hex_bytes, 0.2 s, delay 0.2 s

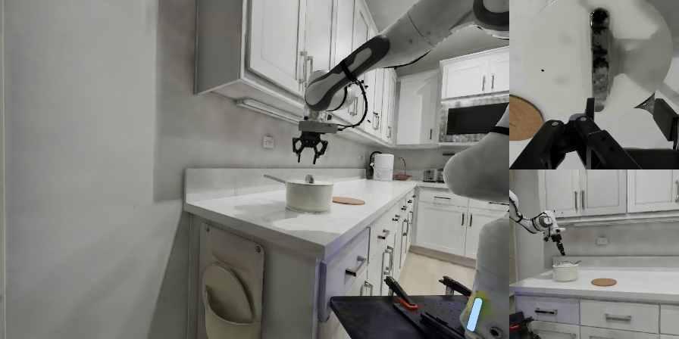R 220 -11 871, -1 94 33, -99 -6 13, 58. Camera 192, 0 4 100, 100 -4 0

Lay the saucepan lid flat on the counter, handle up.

7FC7FB80480D7FD804553
